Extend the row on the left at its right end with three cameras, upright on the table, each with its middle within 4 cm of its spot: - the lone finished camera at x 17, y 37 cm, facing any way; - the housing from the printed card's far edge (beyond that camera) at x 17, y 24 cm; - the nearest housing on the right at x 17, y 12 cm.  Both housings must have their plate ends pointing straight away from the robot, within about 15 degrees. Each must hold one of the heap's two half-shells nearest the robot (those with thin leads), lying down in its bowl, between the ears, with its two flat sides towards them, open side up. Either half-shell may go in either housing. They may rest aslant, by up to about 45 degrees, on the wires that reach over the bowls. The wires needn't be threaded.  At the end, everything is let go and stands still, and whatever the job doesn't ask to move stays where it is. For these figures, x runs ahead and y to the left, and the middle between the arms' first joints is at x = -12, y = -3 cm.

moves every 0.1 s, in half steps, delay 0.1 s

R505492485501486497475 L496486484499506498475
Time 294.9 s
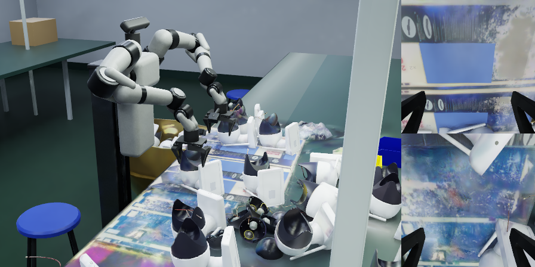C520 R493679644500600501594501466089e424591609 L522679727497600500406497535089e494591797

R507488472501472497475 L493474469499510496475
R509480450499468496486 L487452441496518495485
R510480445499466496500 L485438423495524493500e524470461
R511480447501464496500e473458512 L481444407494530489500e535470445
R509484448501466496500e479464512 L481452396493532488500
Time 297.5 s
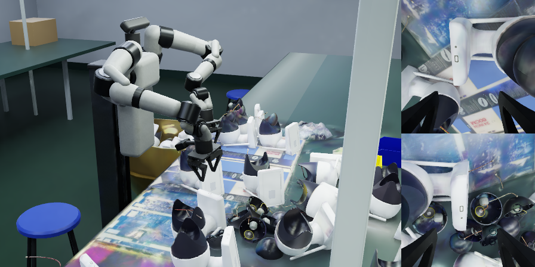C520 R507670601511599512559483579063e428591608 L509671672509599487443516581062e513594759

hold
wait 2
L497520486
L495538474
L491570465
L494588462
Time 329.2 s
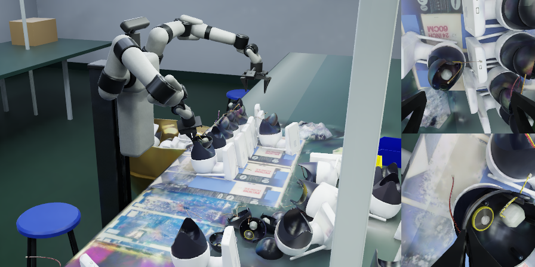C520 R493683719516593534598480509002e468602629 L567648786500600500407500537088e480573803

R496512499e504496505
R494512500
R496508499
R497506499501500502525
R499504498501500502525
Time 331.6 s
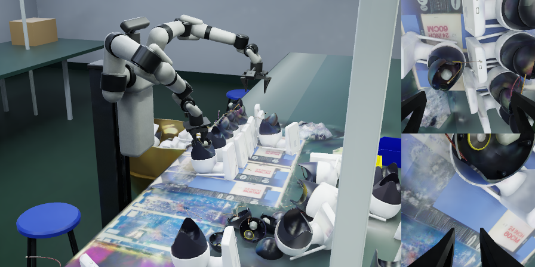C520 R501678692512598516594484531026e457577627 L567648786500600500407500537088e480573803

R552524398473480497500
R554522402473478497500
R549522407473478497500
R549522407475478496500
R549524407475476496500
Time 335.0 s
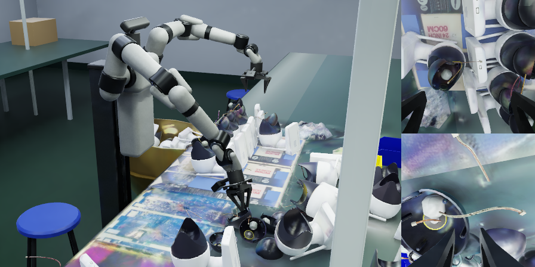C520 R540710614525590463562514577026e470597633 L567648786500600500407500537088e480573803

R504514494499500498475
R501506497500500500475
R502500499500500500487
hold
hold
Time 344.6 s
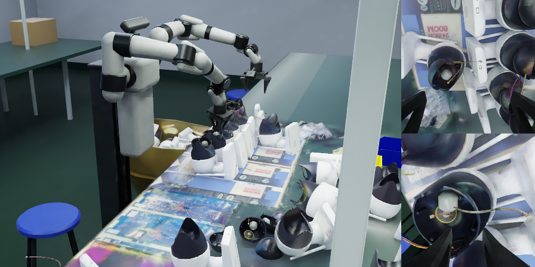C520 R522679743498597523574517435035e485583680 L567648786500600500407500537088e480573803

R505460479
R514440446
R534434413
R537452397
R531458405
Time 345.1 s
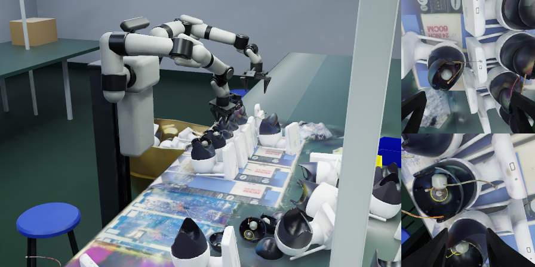C520 R525668732498597523574517435040e482576672 L567648786500600500407500537088e480573803

R520466439e480468469
R514476457e485476482
R509486478
R504494488
R502496495
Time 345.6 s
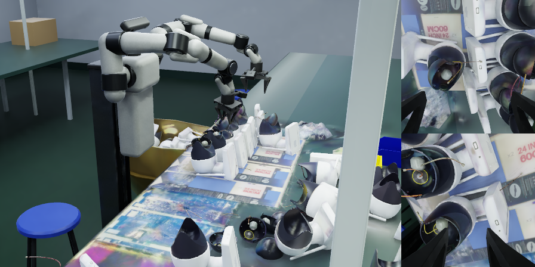C520 R529663721499597523574517434040e479571665 L567648786500600500407500537088e480573803

R501496496
R501496496
R502496495
R501498497
hold
hold
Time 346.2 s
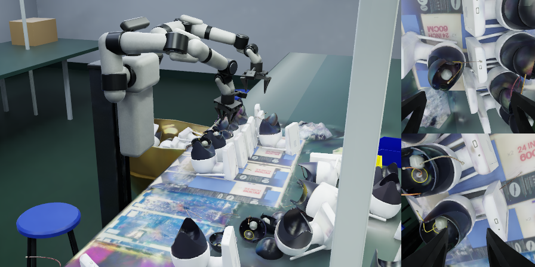C520 R528662720498597523574517435040e479571665 L567648786500600500407500537088e480573803

hold
hold
hold
hold
hold
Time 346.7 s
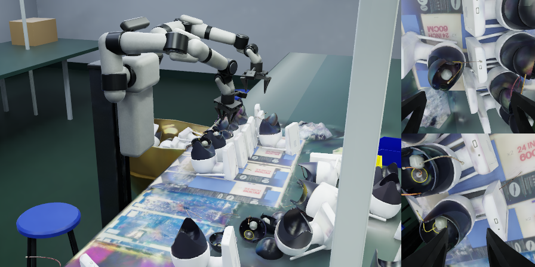C520 R528662720498597523574516435040e479571665 L567648786500600500407500537088e480573803

hold
hold
hold
hold
hold
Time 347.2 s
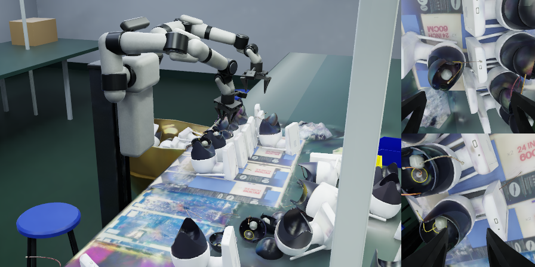C520 R528662720498597523574516435040e479571665 L567648786500600500407500537088e480573803

done
